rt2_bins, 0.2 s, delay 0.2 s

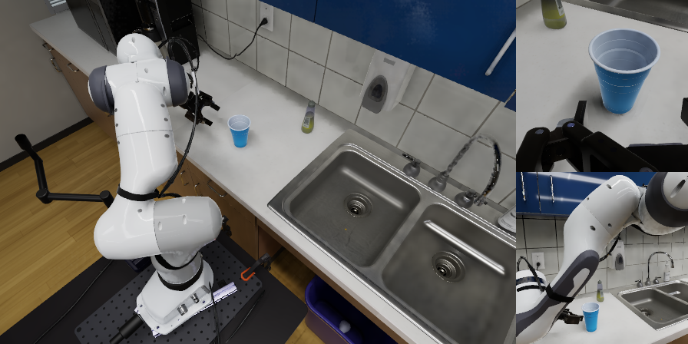R 476 396 313, 42 -76 -50, -87 -49 0, 87. Camera -82 -357 1137, 45 42 -79, 68 -73 0

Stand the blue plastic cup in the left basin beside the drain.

0 128 128 128 128 128 128 0
